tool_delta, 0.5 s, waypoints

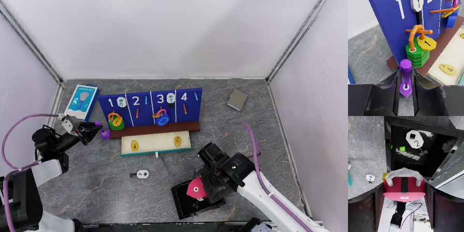R 109 741 107, -8 100 3, 43 6 -90, 66. L -307 751 350, 70 8 71, 72 0 -70, 16. Camera 877, 1 88 47, 100 -1 0

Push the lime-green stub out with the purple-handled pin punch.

R500500500500500500459 L493501500500500500484
